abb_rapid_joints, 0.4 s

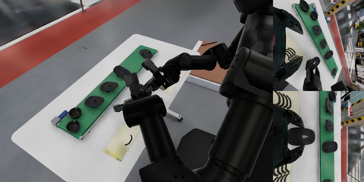R joints -15 -15 43 -107 -68 41 -73, 442 -22 35, 62 -2 -78, -4 -100 0, 80. L joints -16 62 -34 -128 66 44 19, 436 150 111, 59 -41 -69, -58 -81 -2, 96. Camera 113 645 799, 33 -62 -72, -88 -47 0
T_ROB_R: MoveAbsJ [-15.3,-14.8,42.6,-106.9,-68.3,40.7,-73.3], vmax, fine, tool0;
T_ROB_R: g_MoveTo 80.1;
T_ROB_L: MoveAbsJ [-15.6,61.8,-34.0,-128.1,66.1,44.3,18.7], vmax, fine, tool0;
T_ROB_L: g_MoveTo 96.0;

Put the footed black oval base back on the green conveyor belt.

T_ROB_R: MoveAbsJ [-22.9,-14.4,34.2,-105.7,-86.1,51.2,-83.3], vmax, fine, tool0;
T_ROB_R: g_MoveTo 69.4;
T_ROB_L: MoveAbsJ [-6.8,59.2,-31.2,-130.2,69.2,35.3,30.4], vmax, fine, tool0;
